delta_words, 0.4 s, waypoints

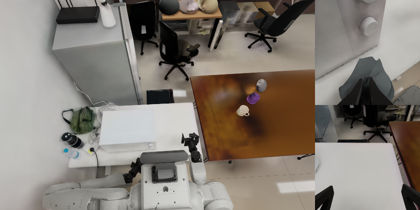R 247 1226 415, -8 38 92, 100 1 8, 89. L -131 1349 234, 41 55 73, 87 1 -50, 9. Camera 1490, 0 87 49, 100 0 0

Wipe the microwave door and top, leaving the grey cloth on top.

L left 51 up 1 near 5 tipaway 5 ccw 5 tipright 2 close 9
